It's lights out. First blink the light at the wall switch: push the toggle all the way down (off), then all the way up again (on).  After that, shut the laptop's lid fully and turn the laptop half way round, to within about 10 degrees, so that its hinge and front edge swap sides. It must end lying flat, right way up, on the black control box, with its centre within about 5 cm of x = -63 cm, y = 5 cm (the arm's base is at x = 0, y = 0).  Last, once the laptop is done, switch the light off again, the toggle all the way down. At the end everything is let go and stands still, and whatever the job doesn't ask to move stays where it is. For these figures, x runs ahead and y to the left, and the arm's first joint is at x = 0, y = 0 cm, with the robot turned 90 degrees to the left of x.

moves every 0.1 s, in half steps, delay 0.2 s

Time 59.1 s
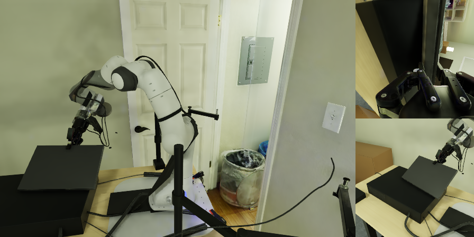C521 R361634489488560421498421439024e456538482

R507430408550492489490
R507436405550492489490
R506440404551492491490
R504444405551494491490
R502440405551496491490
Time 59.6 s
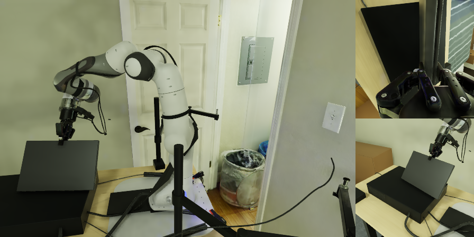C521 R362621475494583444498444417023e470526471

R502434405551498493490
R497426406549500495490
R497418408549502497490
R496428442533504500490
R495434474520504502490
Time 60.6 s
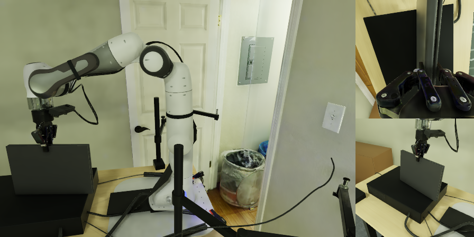C521 R363613449502599485499485401023e480522460

R491442515
R492454506
R494474499
R496494495
R498510494
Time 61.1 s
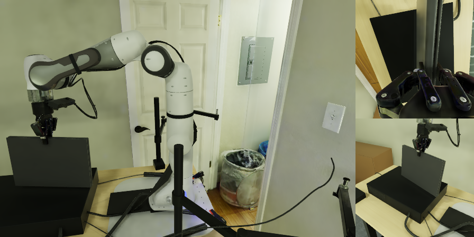C521 R362605453499599486497486401023e481521461

R498516494
R496516495
R496512495
R496508498
R496502501
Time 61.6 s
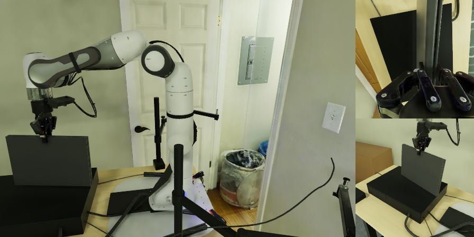C521 R363605452500599486497486401023e481521461

R496498501
R494496502
R496496501
R497498502
hold
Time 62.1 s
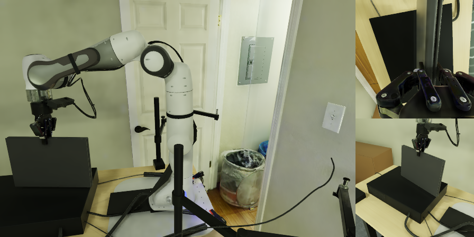C521 R362606452501599486497486401023e481521461

hold
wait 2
R498498504500482500490
R492498506500466500490
R487498510500452500490
R483498511500444500490
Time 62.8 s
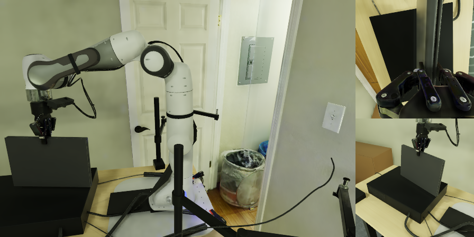C521 R362606452500599486500486401023e480521461

R480500510500442497490
R480502510499440496490
R480502510501440494490
R480502510501438494490e452518523
R480502510501438494490e454520526
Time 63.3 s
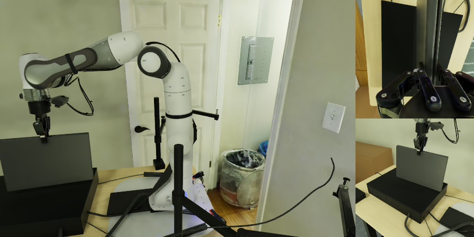C521 R360605454502599488532488406023e477522461

R481500508499438496490
R481500508496436495490
R482498506496438495490
R484498505496438495490
R485500504499438496490
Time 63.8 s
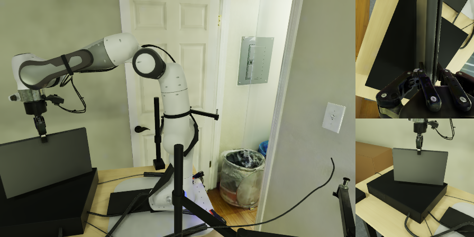C521 R357605455506599492563490423023e472524463

R487500503499438496490e464520526
R487500503498438494490e465520527
R488498504496438495490
R487498505495438494490
R487498505496438495490
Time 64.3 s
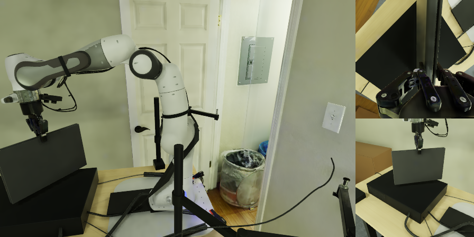C521 R355606456508600496586491450023e468526465

R488498504496436495490
R490498503496436495490
R491498502496436495490
R492498503496436495490
R491498505496436495490
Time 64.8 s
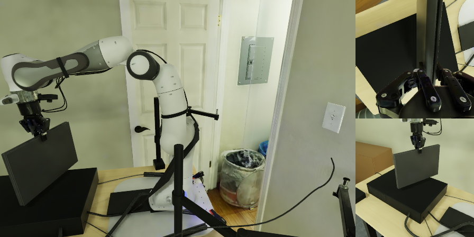C521 R353606458509600500598491483023e465528467

R489498506497436492490
R488498507497436492490
R485498507498436491490
R482498506498438491490
R481498505499438488490
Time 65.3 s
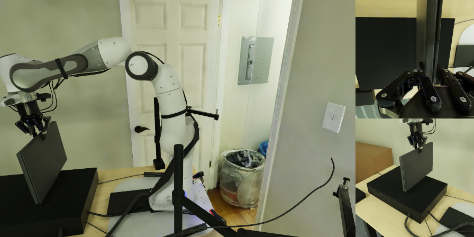C521 R351606459510599504598490519023e463529468

R480498503499436488490
R477500500500436487490
R476500499502436486490
R476502496503436485490
R477502493505436486490
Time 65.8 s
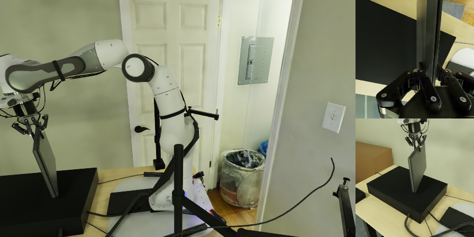C521 R348606461511599510585486551023e459532469

R477502490506438485490
R479502489506438485490e459532506
R484502490509436485490e467528506
R489504489509436485490
R493504491509436485490
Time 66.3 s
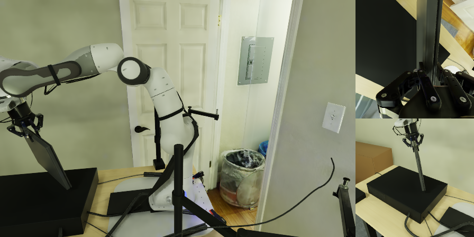C521 R344606461511597519561478576023e454535469

R498504494512436486490
R505502496513436487490
R510504497514436489490
R516506498515434490490
R520506500518434494490
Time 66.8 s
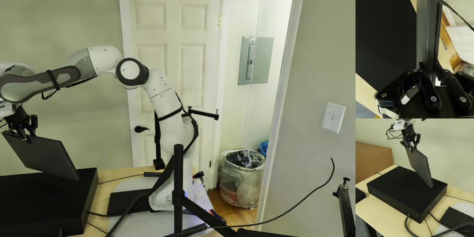C521 R341607459508595529532470590023e453537468

R528502506519434495490
R536498510520432497490e572452504
R535506513519448498490e560460509
R532514515516464498490
R527522512516478498490
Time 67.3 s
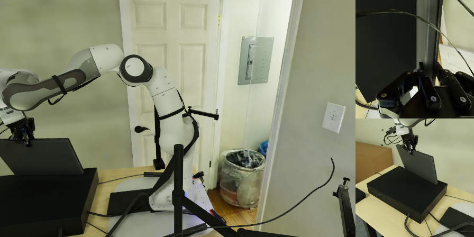C521 R341610458499594535500465594023e456534469

R519526505514482499490
R515524496517486499490
R512520486518488501490
R509524473525488503490e488506491
R510532461532490503490e478514484
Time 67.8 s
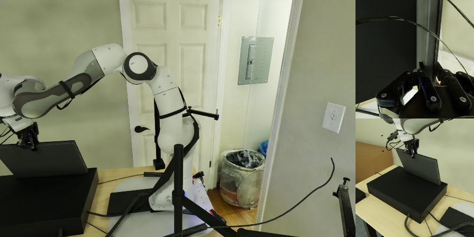C521 R345615458496592540492460591023e459532470

R511540443540486509490
R514546428545482515490
R513538442537484512490
R514544440537482514490
R515550438540480515490
